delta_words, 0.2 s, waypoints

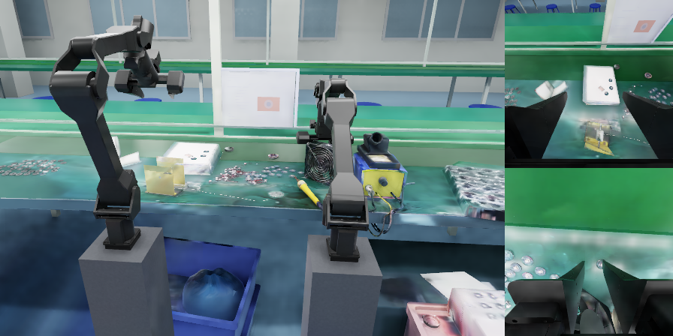R 246 422 1133, 1 100 5, 100 -1 -3, 27. L -281 189 1033, 4 67 74, 100 1 -6, 86. Camera 462, 0 38 93, 100 0 0

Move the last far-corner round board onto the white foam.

R right 3 ccw 1 open 6 L right 0 tipaway 0
